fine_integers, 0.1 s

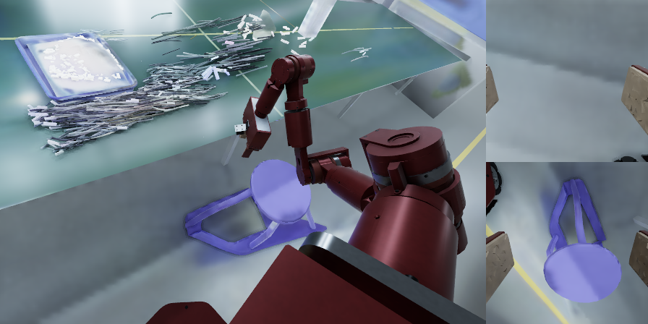R 435 -558 101, 0 0 -100, 73 -68 0, 74. L 517 407 -151, 52 0 -85, -1 -100 -1, 74. Base. Head -52 62. Camera 249 -56 653, 20 -61 -77, -72 -62 31
43473,-55785,10074,-28749,-12572,-5,7388,51727,40750,-15122,-30179,117,-8501,7400,0,0,0,-9067,10814

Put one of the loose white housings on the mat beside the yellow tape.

43499,-55768,10050,-28753,-12565,13,7312,51730,40761,-15104,-30179,109,-8489,7400,896,-491,150,-9055,10803
